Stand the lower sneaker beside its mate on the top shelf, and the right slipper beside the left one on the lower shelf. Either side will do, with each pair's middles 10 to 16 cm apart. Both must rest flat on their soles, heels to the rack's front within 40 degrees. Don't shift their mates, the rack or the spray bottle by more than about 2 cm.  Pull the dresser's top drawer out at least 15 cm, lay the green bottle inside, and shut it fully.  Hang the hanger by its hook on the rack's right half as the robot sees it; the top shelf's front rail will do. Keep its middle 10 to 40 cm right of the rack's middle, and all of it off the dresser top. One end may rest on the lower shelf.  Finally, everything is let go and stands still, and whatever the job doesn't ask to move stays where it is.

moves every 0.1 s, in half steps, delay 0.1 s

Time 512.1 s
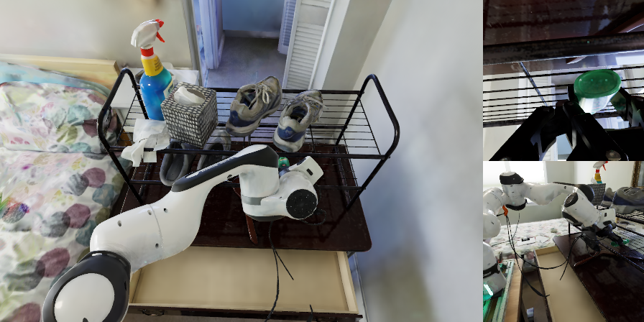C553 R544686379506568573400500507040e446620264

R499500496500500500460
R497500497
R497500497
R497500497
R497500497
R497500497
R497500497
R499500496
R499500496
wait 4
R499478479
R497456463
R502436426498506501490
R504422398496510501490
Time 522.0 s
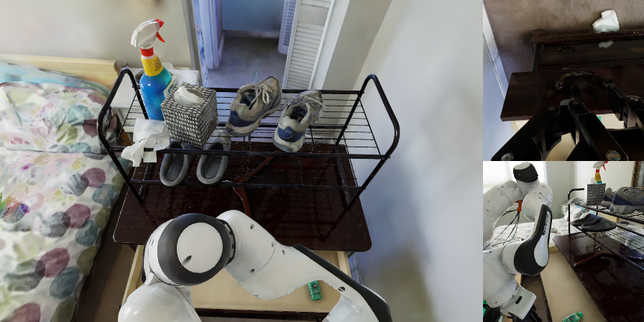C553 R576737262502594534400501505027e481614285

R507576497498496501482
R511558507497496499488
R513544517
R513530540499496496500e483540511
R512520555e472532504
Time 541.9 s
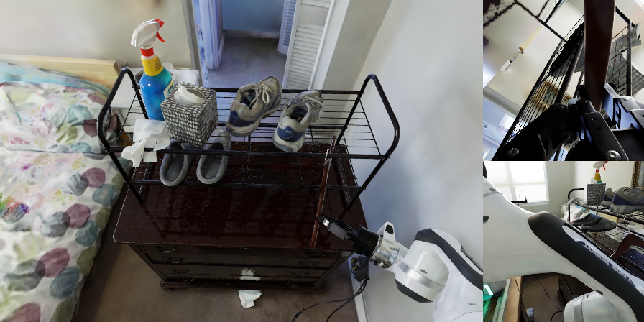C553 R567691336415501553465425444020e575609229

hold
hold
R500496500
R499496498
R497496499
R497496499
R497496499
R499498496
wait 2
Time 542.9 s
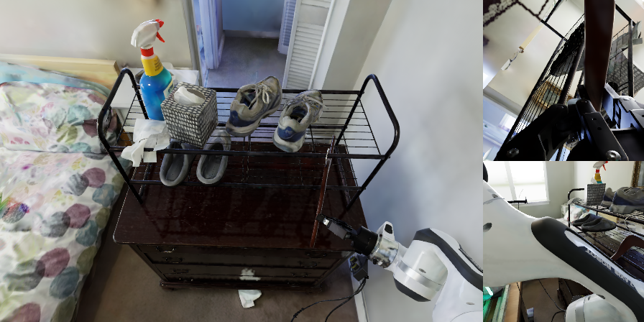C553 R568692337415500553465424445020e576610229

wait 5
R496498500
R496498500
hold
hold
hold
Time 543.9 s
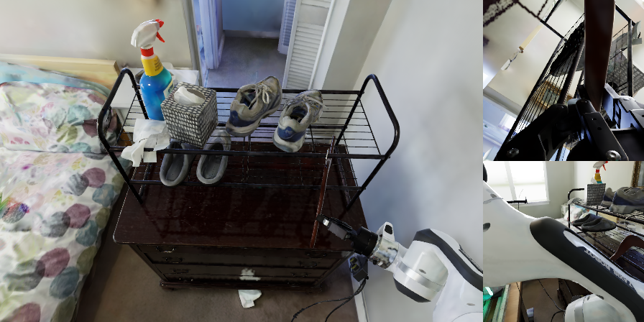C553 R567692337415500553466424445020e576610229

hold
hold
hold
hold
hold
R502500499502502499535
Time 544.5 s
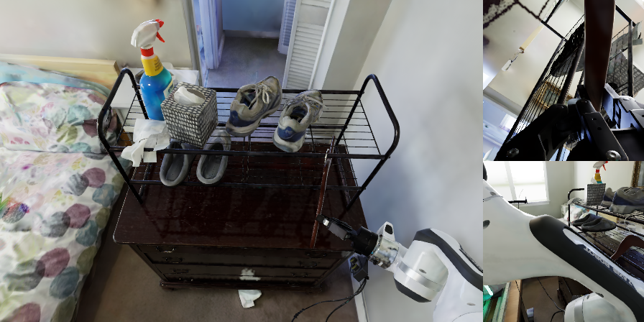C553 R567692337415500553465424445020e576609228

R502500499502502499535
R500500500502502499535
R501500502502500499526
R501502502500500500516
R501502502500500500507
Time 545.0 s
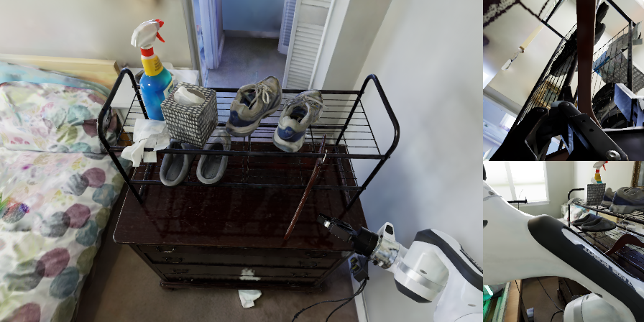C553 R568692336415500553465425445051e576609228

hold
hold
hold
hold
hold
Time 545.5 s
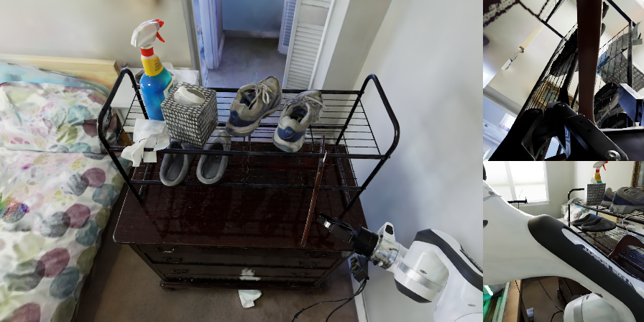C553 R568692336415500553465425445055e576609228

hold
hold
hold
hold
R511498483
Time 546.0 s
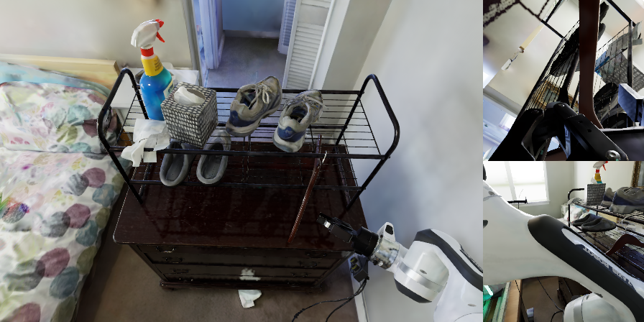C553 R568692336415500553465425445055e576609228

R518494463
R522486438
R519474416
R506460391
R491452375
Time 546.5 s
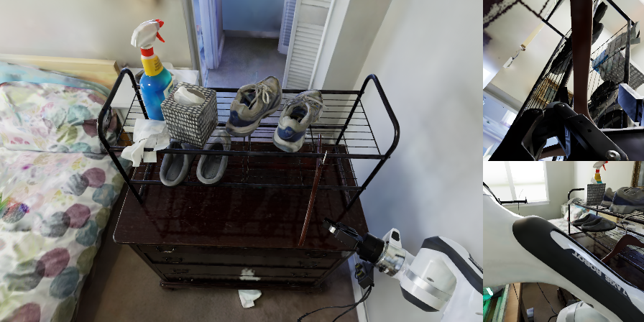C553 R571691331416500555464425445055e575607225

R479450371
R471452374
R470458392
R471464406
R473472429
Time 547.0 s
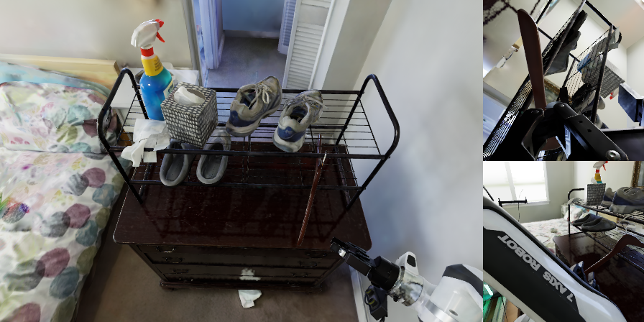C553 R571684312417499555464425445055e570598217

R476480447
R480486463
R483490472
R485492478
R488492479
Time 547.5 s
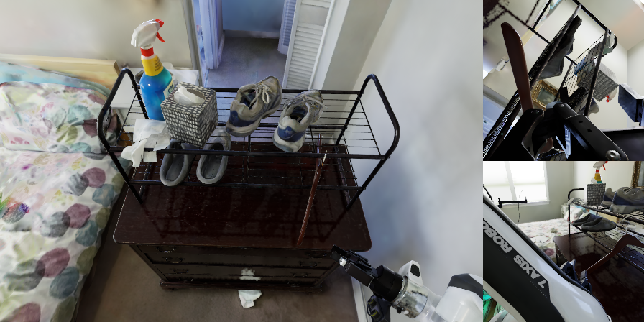C553 R569682306417501555463425445055e566593215

R492492484
R498494488
R500496494
hold
hold
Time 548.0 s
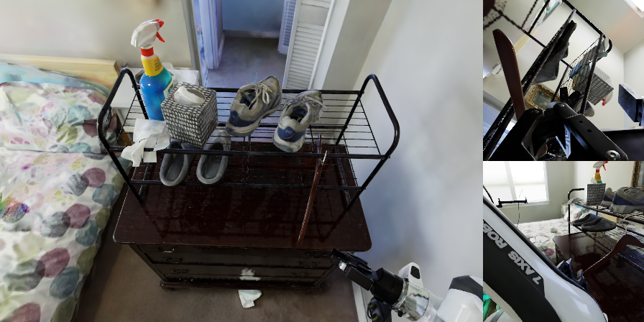C553 R568681304415500553465425445055e565592214

hold
hold
hold
hold
hold
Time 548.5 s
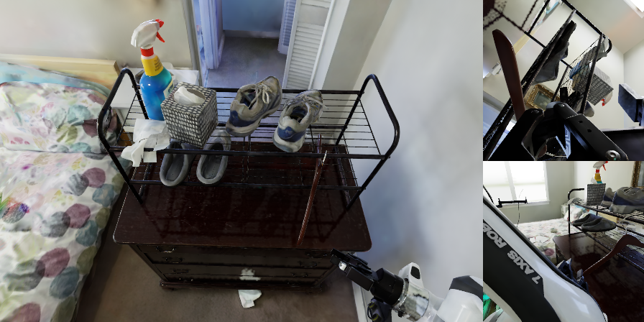C553 R568680303415500553465425445055e565592214

hold
hold
hold
hold
hold
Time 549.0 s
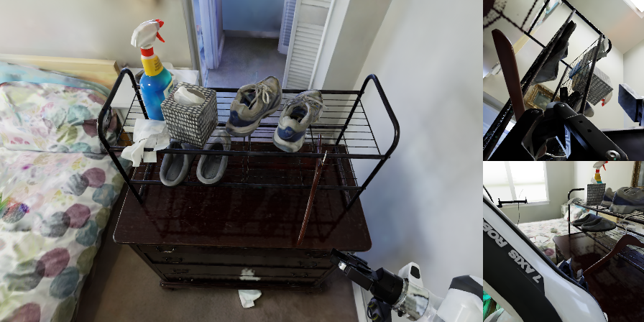C553 R568680304415500553465425444055e565592214

hold
hold
hold
hold
hold
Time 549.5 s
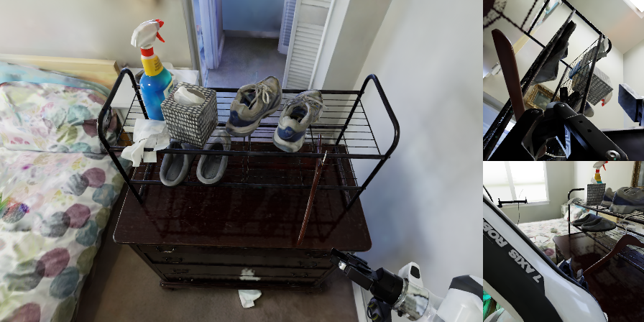C553 R568680304415500553465425444055e565592214

done
